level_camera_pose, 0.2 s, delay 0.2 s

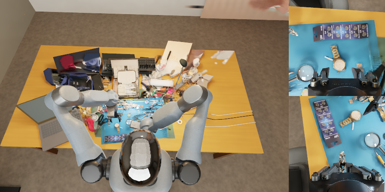R -52 1243 313, -29 95 7, 22 0 98, 15. L -203 1252 408, 0 98 -20, -100 0 -2, 56. Camera 1313, 1 89 45, 100 -1 0
R487811328471595507522500598015 L449813352500598480400500498056

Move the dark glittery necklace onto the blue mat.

R482821331470595506519500598000
